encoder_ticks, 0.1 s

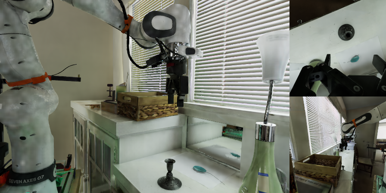R joints -1 -16 -1 -128 -1 112 1, 466 -21 308, 0 0 -100, 5 100 0, 88. Camera 204 -581 380, 25 97 -7, 97 -25 2
2038,1862,2033,593,2036,3321,2056,88

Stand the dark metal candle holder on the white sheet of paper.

2039,1876,2037,550,2037,3376,2062,88
